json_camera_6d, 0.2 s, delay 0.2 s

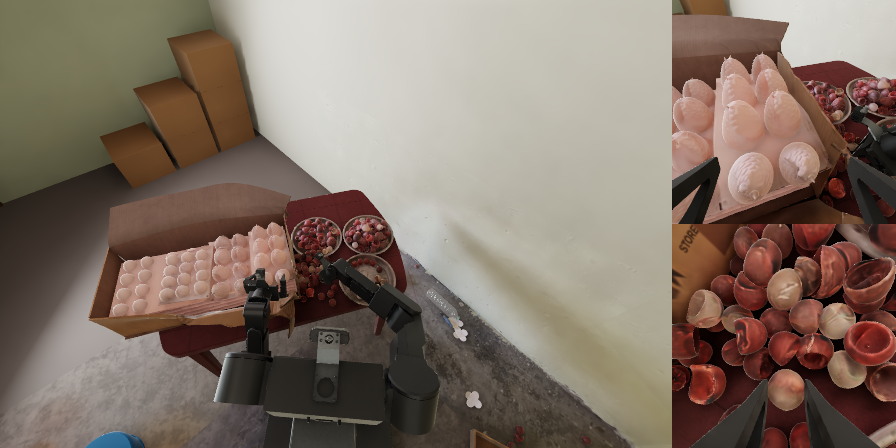R -56 249 1288, -41 40 82, 71 -43 56, 28. L -244 193 1023, 4 -50 87, 100 4 -3, 99. Camera 1204, 1 -63 -78
{"right": {"position": [-0.056, 0.249, 1.288], "rotation": [-0.577, -0.810, 0.109, 0.708, -0.429, 0.560], "gripper": 0.028}, "left": {"position": [-0.244, 0.193, 1.023], "rotation": [0.022, -0.866, -0.499, 0.999, 0.040, -0.026], "gripper": 0.099}}

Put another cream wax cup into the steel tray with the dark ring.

{"right": {"position": [-0.052, 0.223, 1.272], "rotation": [-0.571, -0.819, 0.065, 0.700, -0.444, 0.560], "gripper": 0.024}, "left": {"position": [-0.244, 0.193, 1.023], "rotation": [0.022, -0.866, -0.499, 0.999, 0.040, -0.026], "gripper": 0.099}}
